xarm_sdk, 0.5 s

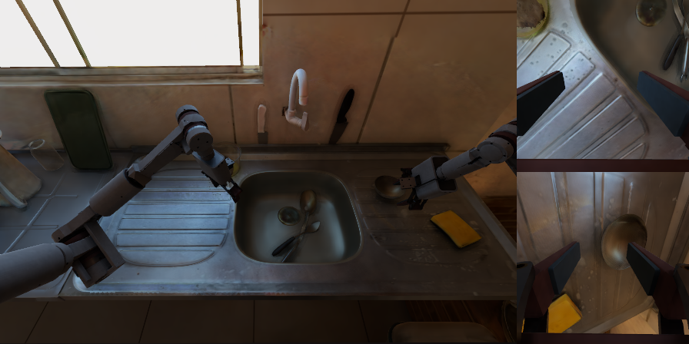R 577 -414 72, 43 0 -90, 90 0 43, 55. L 592 102 64, 17 -13 -98, -67 -74 -2, 78. Base. Head 0 46. Camera 113 0 648, 70 1 -72, 0 -100 -1
right.set_servo_cartesian([577.5, -413.9, 72.0, 154.8, 0.2, 90.0])
right.set_gripper_position(602)
left.set_servo_cartesian([591.9, 102.2, 63.9, -178.9, -12.7, -42.6])
left.set_gripper_position(850)
base.move(0.0, 0.0, 0.0)
head.move(0.0, 45.8)

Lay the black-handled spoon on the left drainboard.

right.set_servo_cartesian([577.5, -413.7, 72.0, 154.7, 0.1, 90.0])
right.set_gripper_position(613)
left.set_servo_cartesian([584.1, 62.0, 52.4, -177.9, -12.4, -45.4])
base.move(0.0, 0.1, -0.1)
head.move(0.0, 45.7)
